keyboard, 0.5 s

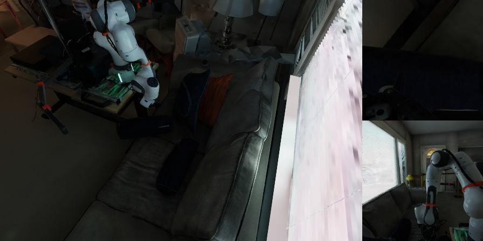R -229 1095 1006, -18 95 24, 96 12 25, 88. Camera 1449, 0 77 64, 100 0 0

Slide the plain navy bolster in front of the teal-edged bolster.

> a8 r1 w17 e2 j1
